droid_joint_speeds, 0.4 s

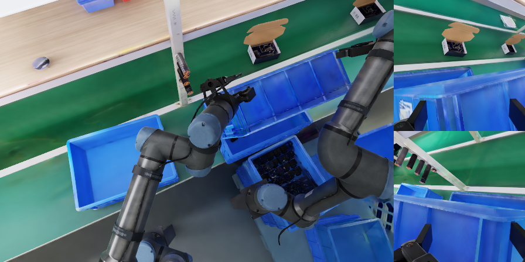R joints -141 -109 -44 -137 140 -69, 383 -666 566, 45 64 -61, 32 -76 -57, 88. L joints -130 -90 -83 -46 79 -38, 383 -254 566, 47 -64 -61, -30 -77 56, 88. Camera 91 20 1270, 29 -12 -95, -39 -92 0

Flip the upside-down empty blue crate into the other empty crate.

[0.05, -0.06, 0.12, -0.01, -0.03, 0.11, 0.00, 0.05, -0.06, 0.12, -0.12, -0.05, -0.01, 0.00]
